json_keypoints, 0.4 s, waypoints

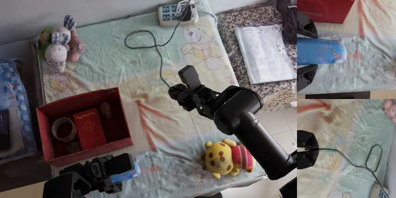R 580 -107 35, 61 27 -75, 40 -91 0, 3. L 319 156 60, 4 -33 -94, -100 -5 -2, 60. Camera 210 76 1014, 34 -8 -94, -24 -97 0
{"right": {"points": [506.8, -139.3, 124.8, 575.2, -96.5, 35.2, 584.5, -117.4, 35.2]}, "left": {"points": [315.2, 195.3, 173.5, 279.7, 154.1, 59.4, 359.1, 157.8, 61.1]}}

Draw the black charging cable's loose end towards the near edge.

{"right": {"points": [459.1, -123.2, 132.0, 523.8, -84.3, 38.2, 531.8, -102.6, 38.3]}, "left": {"points": [315.3, 195.7, 173.3, 290.9, 154.9, 59.4, 348.3, 157.4, 60.7]}}
